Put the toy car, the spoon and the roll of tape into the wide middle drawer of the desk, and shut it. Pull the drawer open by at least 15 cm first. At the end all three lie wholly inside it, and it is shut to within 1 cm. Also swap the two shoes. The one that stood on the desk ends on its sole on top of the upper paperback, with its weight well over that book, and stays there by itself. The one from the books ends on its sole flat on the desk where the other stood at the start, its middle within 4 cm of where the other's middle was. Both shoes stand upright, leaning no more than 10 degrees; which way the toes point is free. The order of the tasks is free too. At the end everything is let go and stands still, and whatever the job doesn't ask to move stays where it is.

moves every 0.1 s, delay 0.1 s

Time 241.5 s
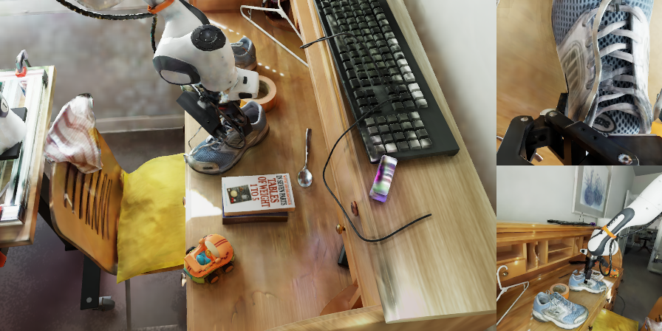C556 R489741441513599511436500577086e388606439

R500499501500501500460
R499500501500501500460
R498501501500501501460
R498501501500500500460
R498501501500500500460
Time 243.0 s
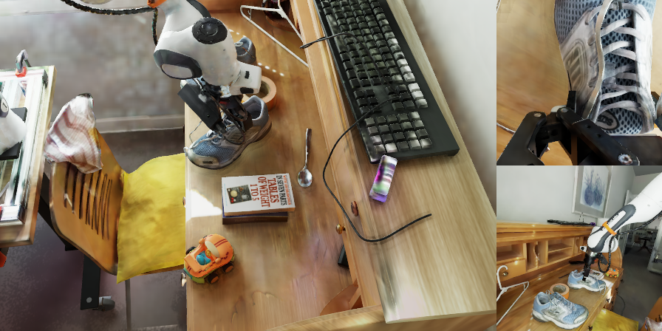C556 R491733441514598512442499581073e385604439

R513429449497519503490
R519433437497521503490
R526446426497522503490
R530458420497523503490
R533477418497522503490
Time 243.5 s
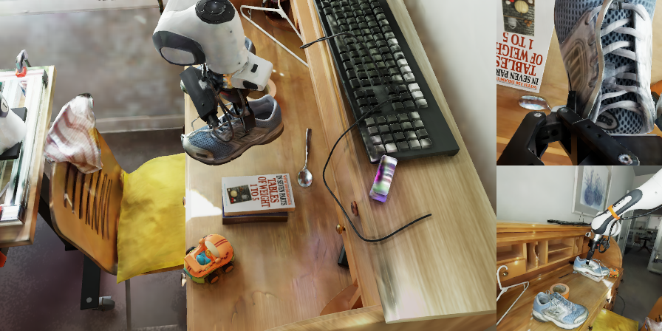C556 R497712421514599507466498594073e382601436

R535493419496522503490
R532511434496517503490
R529521448497513503490
R522530467498507503490
R517534480498504502490
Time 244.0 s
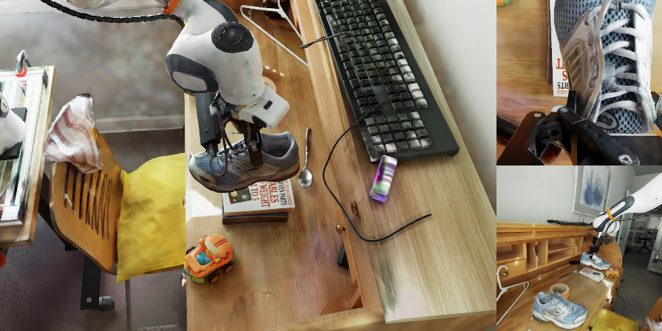C556 R504716398512599502488499599073e389608431

R512529488
R509523492
R505512494
R501504495
R501497496
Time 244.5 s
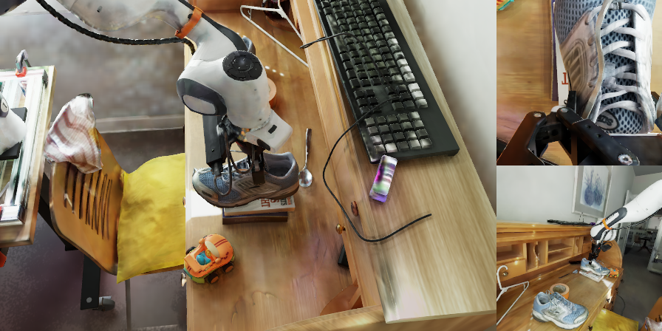C556 R504728397510599501489500599073e394614430

R501493496
R501491496
R501491495
R501491496
R500491496
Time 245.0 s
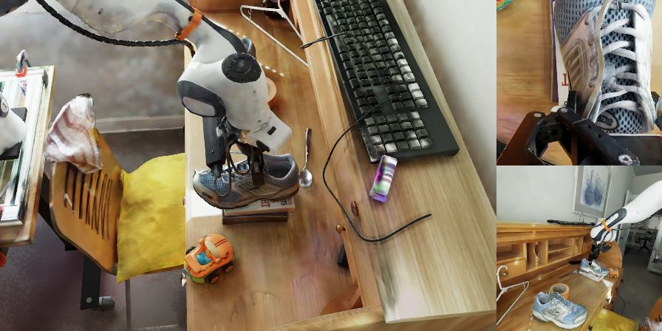C556 R504728397511599501489500599073e394614430

R499492496
R499494496
R498497497
R497499498
R497501500
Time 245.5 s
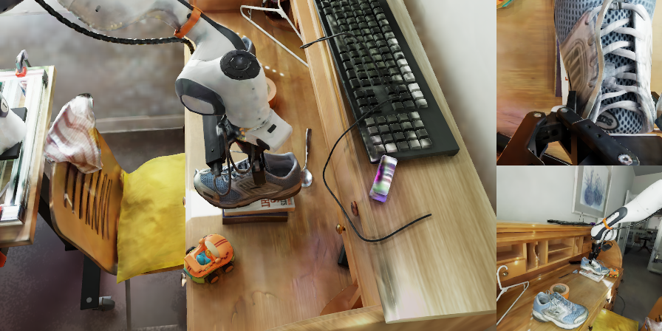C556 R505726396512599501490500599073e393614430

R498501500
hold
hold
hold
hold
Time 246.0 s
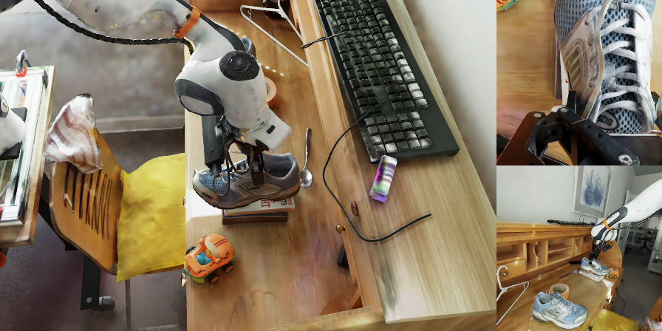C556 R504726396512599501490500599073e393613430

R500505500
R500511500
R500512500
R501512500
R504510500500500499515
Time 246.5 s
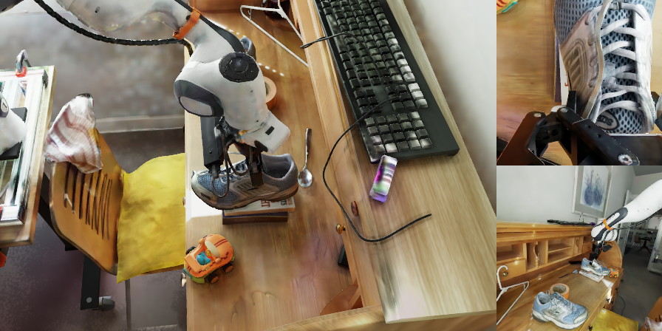C556 R503728396510599501489500599073e393613430

R505508500500500499515
R506507500500500499515
R506507500500500499509
R506507500
R506507500
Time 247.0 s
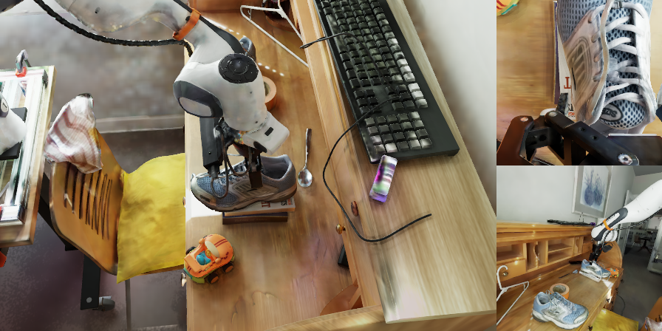C556 R503728396511599501489500599088e393614430

R506508500
R505507500
R504505500
R503502499
R502500499
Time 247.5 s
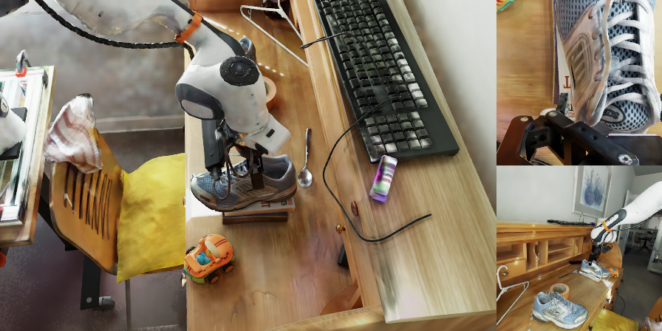C556 R504730396511599501489500599088e394615430

R499483499
R496467500
R491457501
R485451502500500500500
R471456503
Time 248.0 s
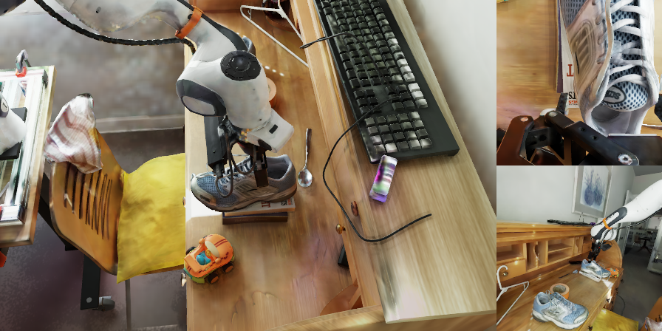C556 R507720395515599501489500599088e391611430

R458465504499500501500
R433481509498500500490
R414492513497500499490
R399506518496500497485
R389516521496499497494
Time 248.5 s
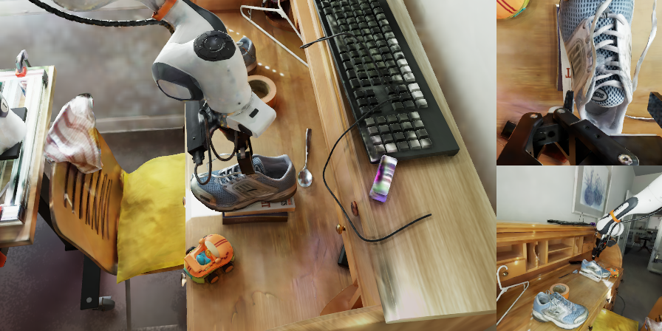C556 R494716397518598500490502600077e381601432

R388529523496499496488
R390539522496499495494
R398549521497499495487
R405556521497499495491
R422561518498499494492
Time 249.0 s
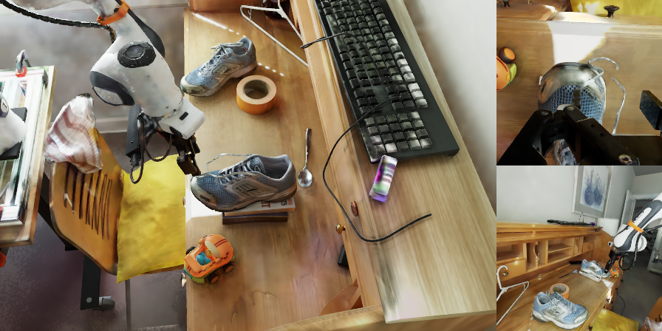C556 R461733404525597495491507599058e371593432

R436564513497499494500
R457569505497500495500
R473576499497500495500
R488571498498500496500
R500564499499499497500
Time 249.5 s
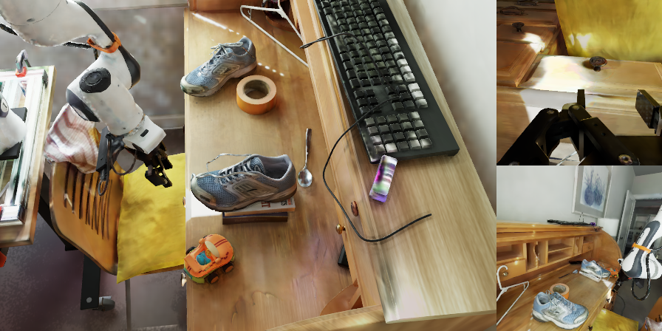C556 R445759407532595491492512599057e381603420

R506542501
R509521502
R507506503
R504497503
R500495503
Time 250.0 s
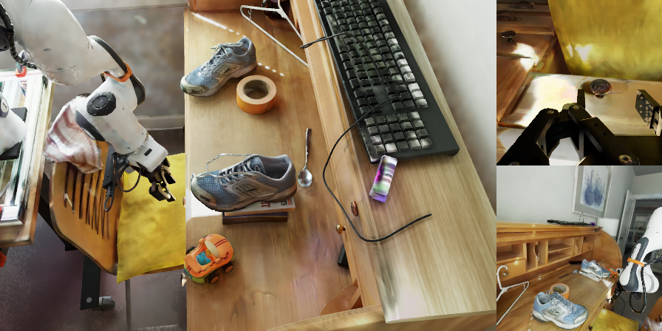C556 R447768407533594491493512599057e389614413

R497495502
R496496502
R495496501
R495496500
R495496499
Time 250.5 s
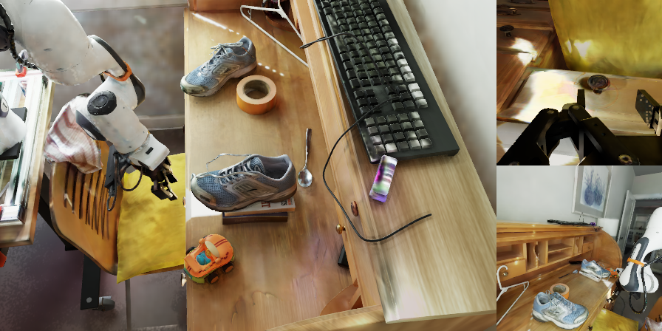C556 R447768408533594492491512599057e389614413

R497496499
R498497499
hold
hold
hold
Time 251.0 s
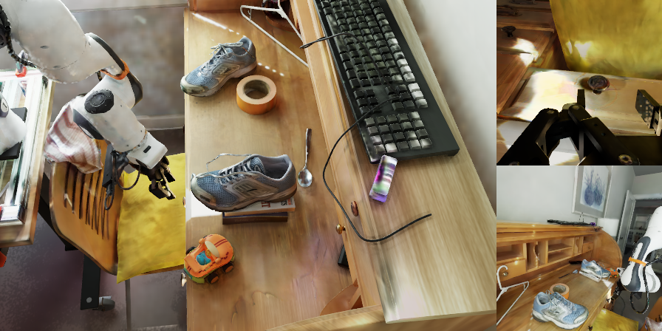C556 R447766407534594491491512599057e388613413

hold
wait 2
R501502501
R501502501
R501502501
R501502501
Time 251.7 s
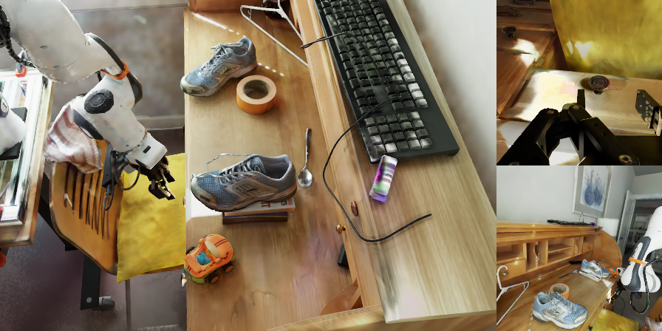C556 R447767407533594491491512599057e389614413

R505514500
R510526499
R515538498
R519548498
R519546498
R519541497
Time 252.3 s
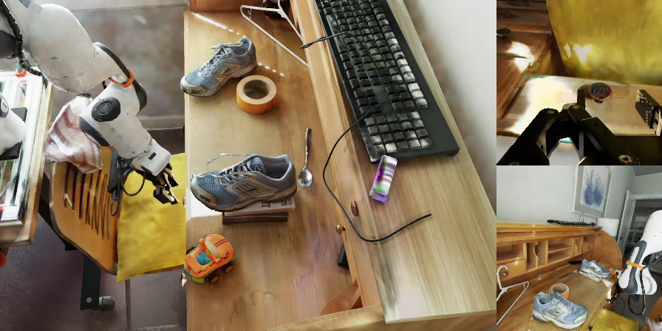C556 R449776407532594493490511599057e392619412

R515528497
R512517498
R508510498
R506505498498501498500
R505504498
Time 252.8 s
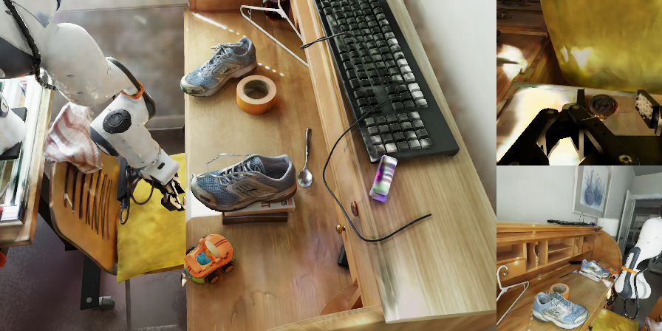C556 R452782407532595493491511599057e396627411

R504504499
R503505499
R502504500
R501503499
hold
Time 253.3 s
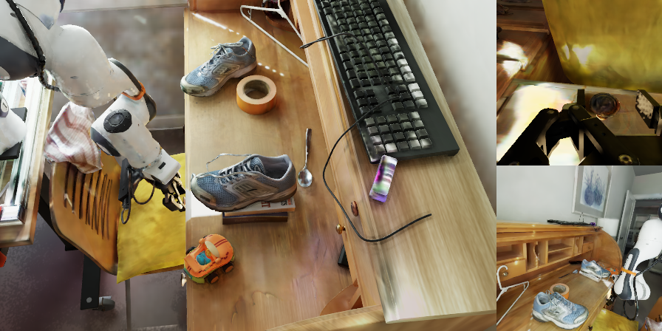C556 R453783407533594491491512599057e397628412

hold
hold
hold
hold
hold
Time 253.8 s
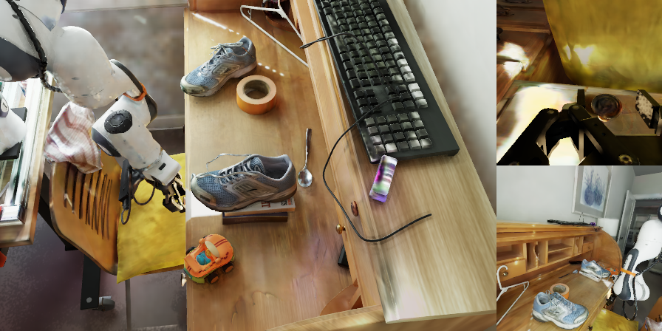C556 R453783406533594491492512599057e397629412

hold
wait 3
R499499500500499500460
R499499500500499500460
R499499500500499500460
R499499500500499500460
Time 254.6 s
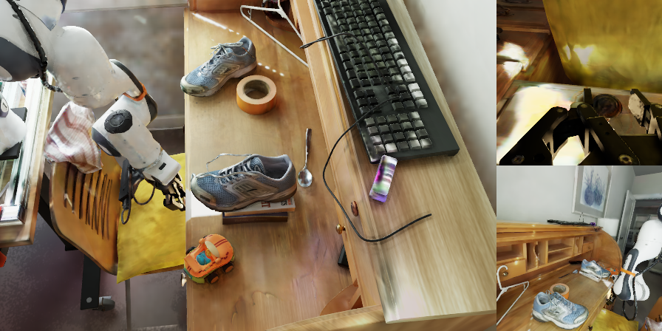C556 R453783405533594490492513599034e397629412

R499500503501499500466
R499500505501499500468
R499500505501499500468
R499500504501499500468
R499500504
R499500504
R499500504
R499500504
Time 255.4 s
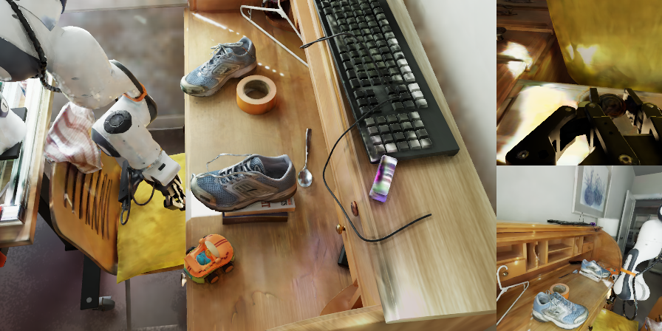C556 R453783405534594490492513599032e397628411

R485500503502499505490
R472500502503500510490
R457500500504500515490
R444500499505501520490
R435500498505502522490
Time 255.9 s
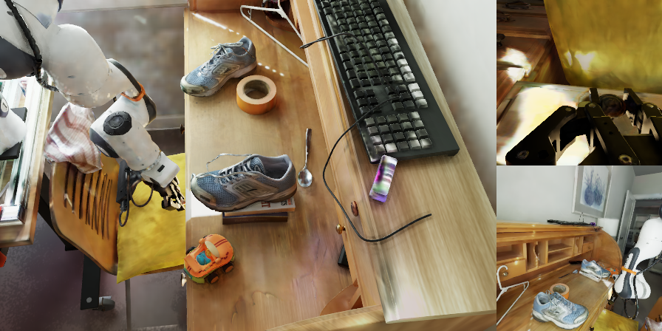C556 R446783405525597494490509599032e395624413

R431500497505502523490
R431501497505503523490
R431501497505503523490
R436501498504503520490
R440501498503504516490
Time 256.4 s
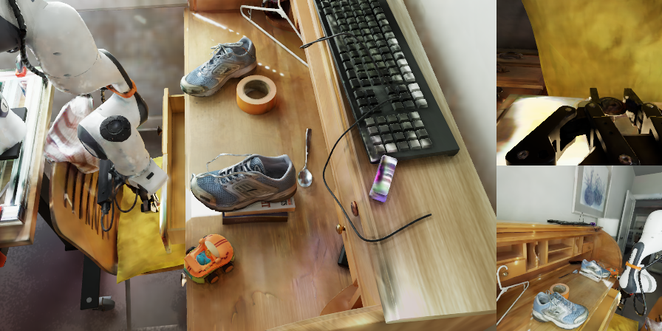C556 R427783403502600500488500599032e392617416

R444501498502504511490
R446501499501504507490
R447501499501504505490
R448501499501504504490
R454501499501504503490
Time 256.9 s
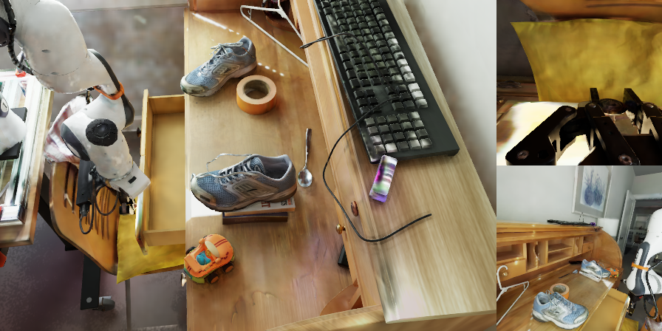C556 R411783402497600500488499599032e390614415

R461501500501503503490
R470501501501503503490
R477501502501503503490
R484501503501503502490
R488501503501503502490
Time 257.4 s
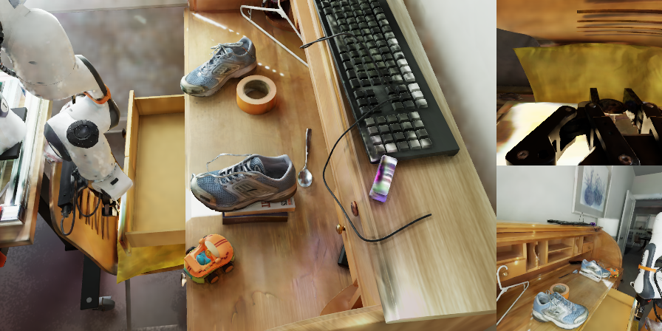C556 R404783401496600500488499599032e388614411

R490501503501503502490
R492501503501503502490
R492501503501503502490
R492501503501503502490
R492501503501503502490
R492501503501503502490
R492501503501503502490
R492501503501503502490
R492501503501503502490
R492501503501503502490
R492501503501503502490
R496501504501503502490
R500501504501503502490
R500501504501503502519
R500501504501503502519
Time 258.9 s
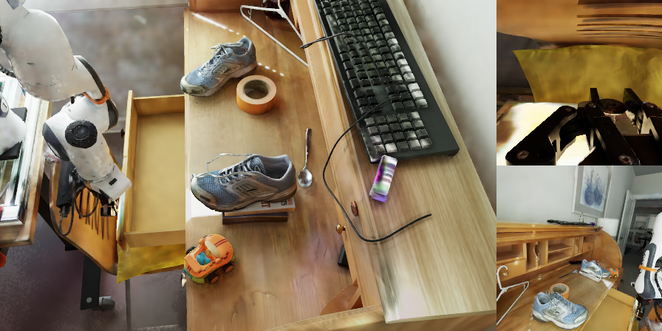C556 R404783401496600500488499599032e388614411

R500501504501503502519
R501500501500504501513
R503499497499503500500
R504499495
R504499495
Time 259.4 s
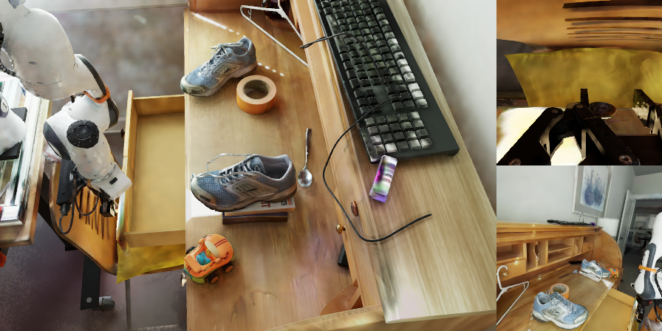C556 R403783404494600503490497599051e388614412

R503499495
R503499495
R503499495
R503499495
R503499495
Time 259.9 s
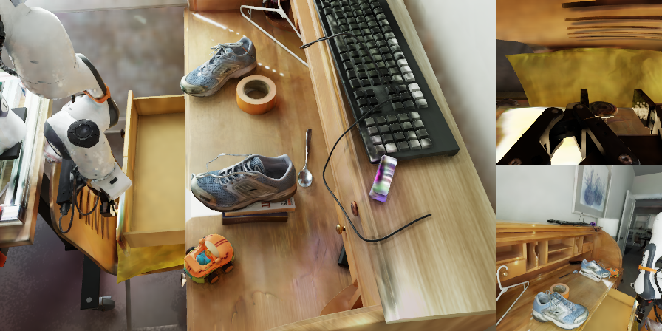C556 R403783403494600502491498600051e388614412

R498491496
R494484497
R493471499
R493460500
R495441502
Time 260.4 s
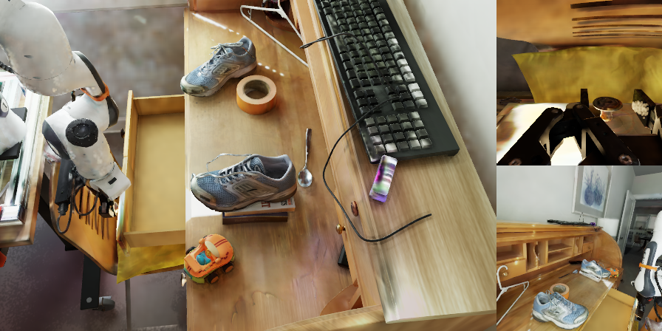C556 R403777401494600502492498600051e382606417

R497426505
R503413511
R509406518500500498500
R518411528
R522419534501500497500
